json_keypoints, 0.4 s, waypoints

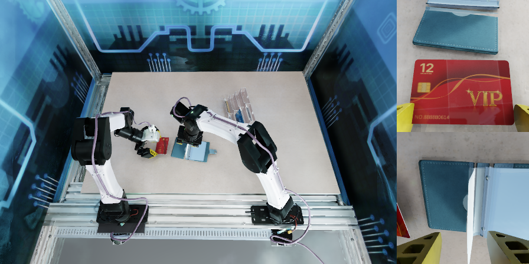R 289 58 67, 4 21 -98, -14 -97 -21, 40. L 300 199 27, -5 -70 -71, -100 8 -1, 84. Camera -159 -6 953, 50 1 -87, 1 -100 -1
{"right": {"points": [284.1, 33.0, 184.5, 292.7, 86.9, 73.6, 284.6, 29.3, 60.9]}, "left": {"points": [306.5, 283.2, 112.3, 248.4, 202.7, 27.1, 352.5, 194.7, 27.6]}}

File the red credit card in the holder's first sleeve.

{"right": {"points": [280.0, 38.3, 167.6, 286.2, 87.0, 54.0, 277.2, 28.4, 44.3]}, "left": {"points": [306.5, 283.1, 112.2, 253.8, 202.1, 26.9, 347.1, 194.9, 27.5]}}
